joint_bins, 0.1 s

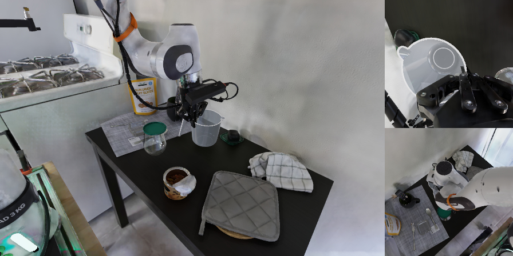R joints -15 15 13 -133 -14 156 -68, 556 -11 121, 13 -3 -99, -97 21 -13, 4. Camera 104 -442 507, 60 58 -54, 71 -70 3

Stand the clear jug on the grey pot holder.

128 126 128 128 130 126 127 0
